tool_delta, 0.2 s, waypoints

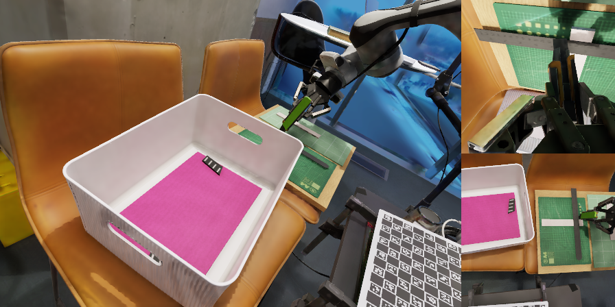R 309 319 699, -55 75 -37, 75 24 -62, 32. Camera 440, 17 60 79, 96 -27 0

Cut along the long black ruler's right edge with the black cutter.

R500504499500500499468
